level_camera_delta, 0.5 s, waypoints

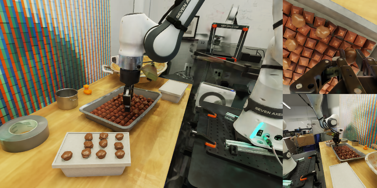R -23 338 568, 1 100 -2, -6 -2 -100, 20. Camera 414, 4 43 90, 100 -9 0

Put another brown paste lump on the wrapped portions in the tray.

R507522505502499501500
